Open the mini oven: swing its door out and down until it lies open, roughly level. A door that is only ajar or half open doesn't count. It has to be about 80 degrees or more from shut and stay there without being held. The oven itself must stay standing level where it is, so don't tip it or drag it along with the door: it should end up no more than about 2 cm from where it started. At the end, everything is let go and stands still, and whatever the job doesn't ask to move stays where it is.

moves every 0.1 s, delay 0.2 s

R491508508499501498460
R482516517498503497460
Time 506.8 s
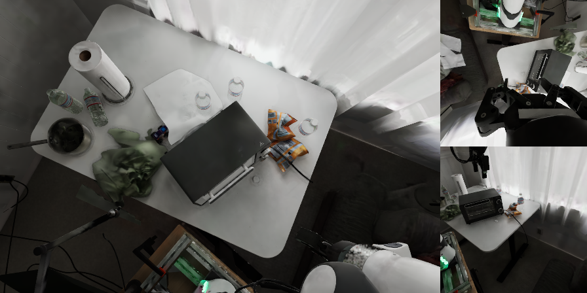C580 R556672215480598501419483557088e490610125

R482516516499503497460
R477521521499504496461
R474523523499506496471
R469526526499507495481
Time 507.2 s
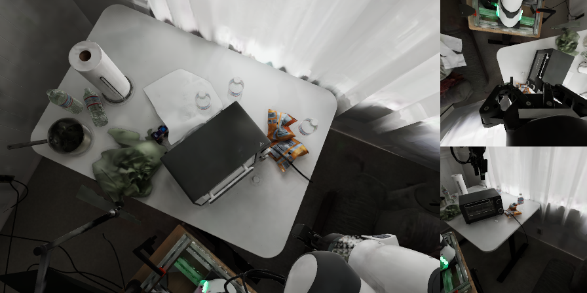C580 R553675219483599499419487557058e489610126

R474521520500506497491
R473522521500506496500
R473523522500506496500
R470527525500507496500
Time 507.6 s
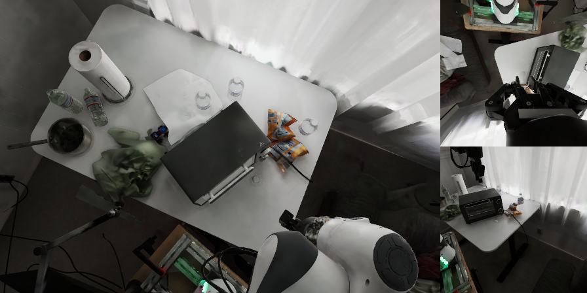C580 R546682225487599497421492560034e488610127

R475522519500506497500
R475524520500506497500
R475525522499506497500
R471529525499507496500
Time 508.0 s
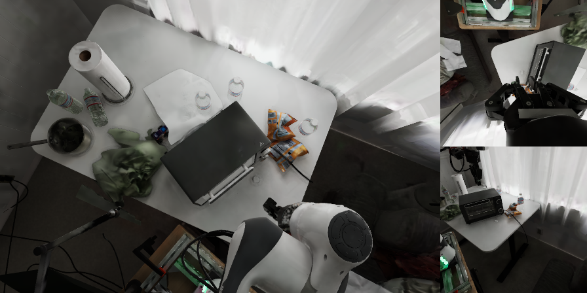C580 R539688231492600496423496563034e487610128

R476524520499505497500
R475526521499506497500
R475527521499506497500
R473531524499507496500
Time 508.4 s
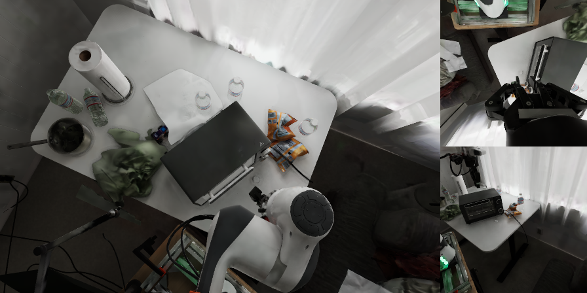C580 R532696237497600495425501566034e487609131

R478525519499505497500
R478528519499505497500
R479530519499506496500
R477534521499507495500
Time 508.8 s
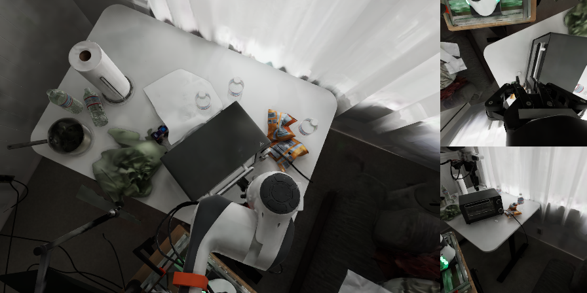C580 R525703243500600493428505569034e488608136

R482527516499505496500
R485528514498505495500
R489527513498505495500
R490526513498505495500
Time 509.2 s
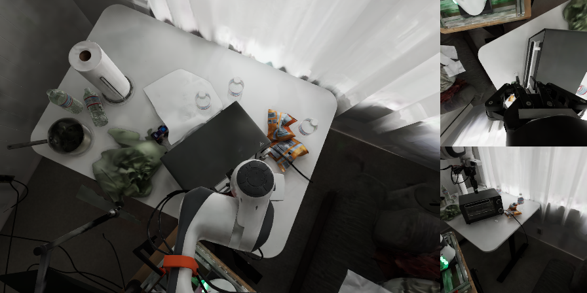C580 R518712248503600492431507572034e490607142

R492522511499504496500
R494519509499503496500
R496515508499503496500
R498513507499503496500
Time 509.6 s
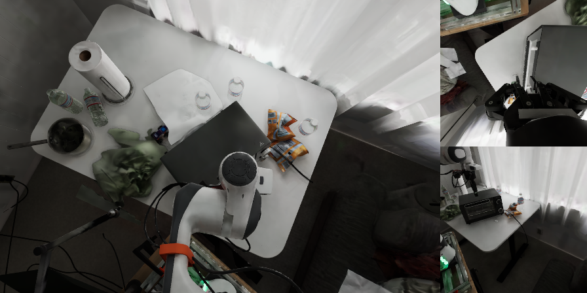C580 R514719251505599490434511574034e492607147

R498511507499503497500
R499509507500502497500
R501506506500502497500
R502505506
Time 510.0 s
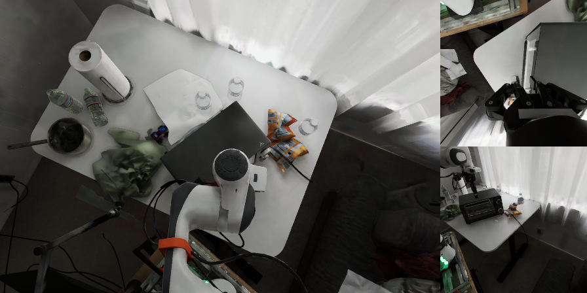C580 R512723252507599489435513575034e494607151

R501505505
R501507506
R502505505
R503503504
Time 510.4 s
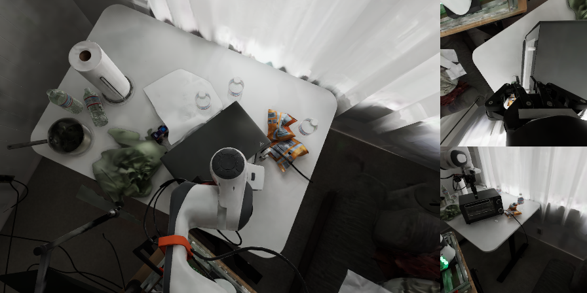C580 R511725253508599489436513575034e495607153

R503501504
R504500503
R504499503
R503499503
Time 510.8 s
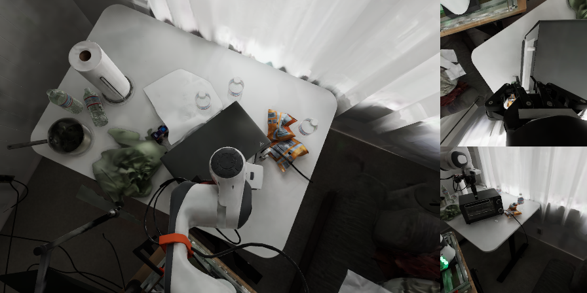C580 R511727253508599489436513575034e496607154

R502499502
hold
hold
hold
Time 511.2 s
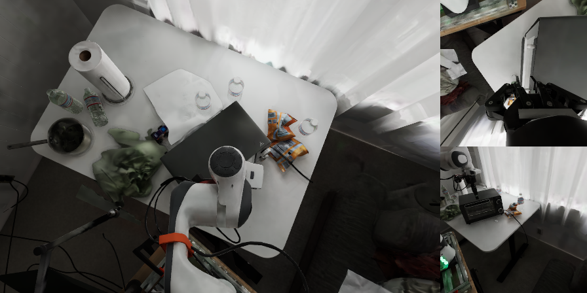C580 R512726254509599489437514576034e496607154

hold
R500510499
R501519498
R501527497
R501532495
R501530495
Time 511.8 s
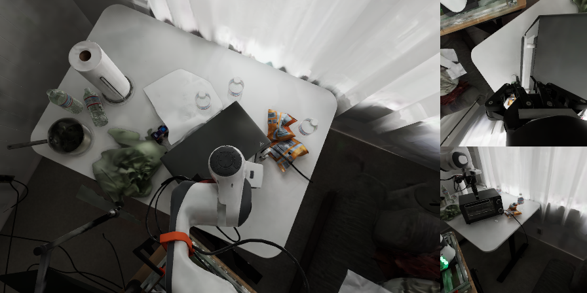C580 R512728255510599490437514576034e497607156

R501525496
R501516496500501501466
R501509497500501500466
R501504497500501500470
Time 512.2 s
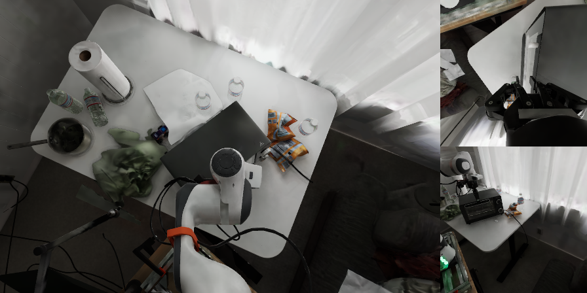C580 R512736254509599489437514576032e500607160

R500501497501500499480
R499501498501500500487
R499501498501500500487
R499501498501500500487
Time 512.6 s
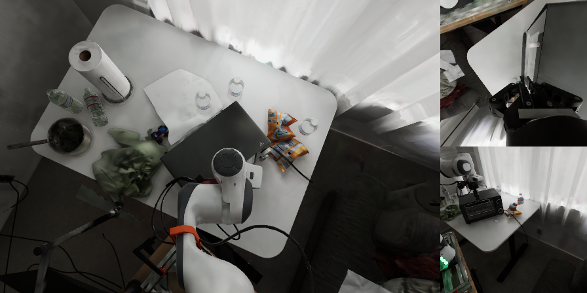C580 R513738254509599488437515577013e500607161

R499501498
R499501498
R499501498
R499501498
R502501494502500501490
R505502491503500503490
R511504482507500506490
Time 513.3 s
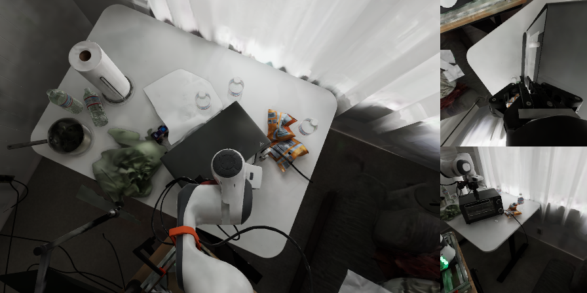C580 R513738254509599489437514577013e500607160

R517505474510500509490
R524510466513500512490
R529514460515500513490
R532520456516499514490
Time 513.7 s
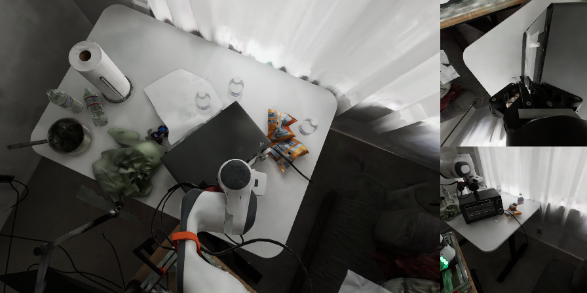C580 R515738251504600496437506577013e498607156

R532524456517499514490
R522520467514499511490
R517521473515499511490
R514522477515498511490
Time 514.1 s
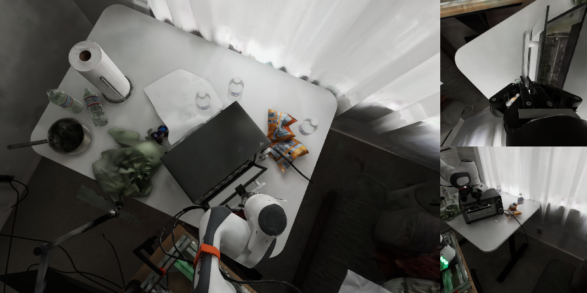C580 R525743240490599512438485577012e497606147

R511519480513498510490
R513525479513498511490
R514530477514498512490
R511527480511498510490
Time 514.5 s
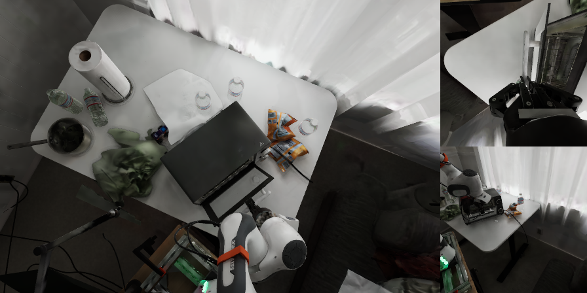C580 R530749234481595526441467574012e503606146

R512533480512498511490
R512537481514497512490
R511542482515497512490
R511546482514497512490
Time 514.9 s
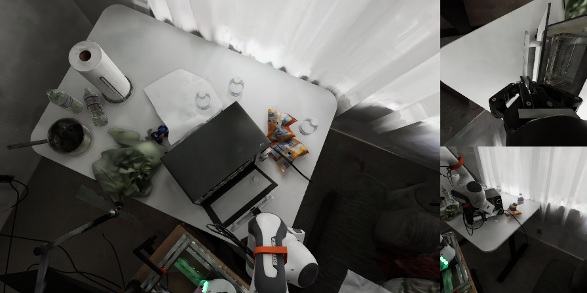C580 R533756229471588538446452569012e510607152

R509547485512497510490
R507545487510498509490
R505538490507498506490
R503534492505497505490
